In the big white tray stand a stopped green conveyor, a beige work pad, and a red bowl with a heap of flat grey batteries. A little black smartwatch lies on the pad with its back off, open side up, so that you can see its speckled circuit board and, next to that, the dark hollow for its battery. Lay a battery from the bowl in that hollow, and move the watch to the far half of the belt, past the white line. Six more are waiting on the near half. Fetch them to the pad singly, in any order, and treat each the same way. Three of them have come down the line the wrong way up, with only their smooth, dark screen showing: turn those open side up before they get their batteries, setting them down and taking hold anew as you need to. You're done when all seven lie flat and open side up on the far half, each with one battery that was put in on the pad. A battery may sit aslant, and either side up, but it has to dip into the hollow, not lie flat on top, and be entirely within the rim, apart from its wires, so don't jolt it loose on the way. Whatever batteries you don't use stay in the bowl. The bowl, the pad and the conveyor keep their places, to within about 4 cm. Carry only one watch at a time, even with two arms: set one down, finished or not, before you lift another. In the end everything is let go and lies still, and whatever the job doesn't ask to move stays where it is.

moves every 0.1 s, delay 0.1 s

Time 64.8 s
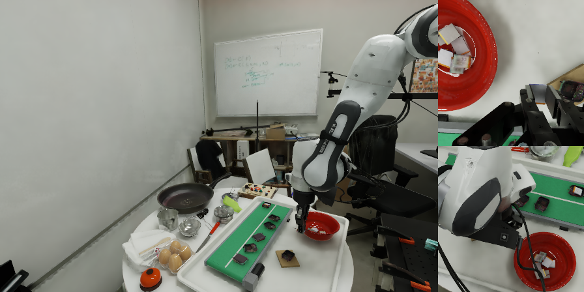C514 R572630426500600500445500416021e621473380

R476523485499435502490
R474525486499433502490
R472526487499433503490
R473525490500440503490
R475524491500445503490
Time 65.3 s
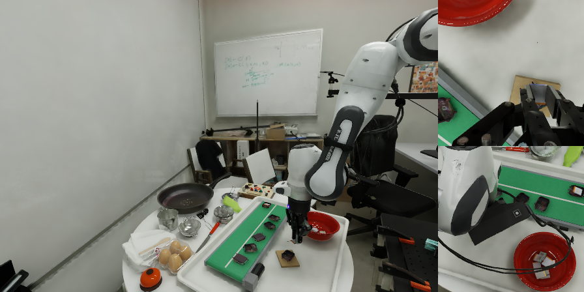C514 R563634417498600498529499404021e620476385

R480522494500457502490
R484519497499467502490
R488515501499478501490
R491513503499486501490
R493511505500492501490
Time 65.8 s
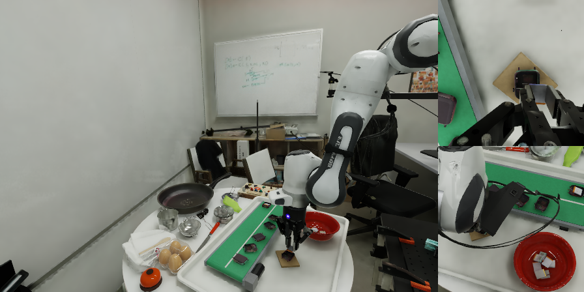C514 R558638413497600497568500426021e618480389

R494510504500495500490
R495510504500496500490
R495510504499496500490
R496509504
R497507503
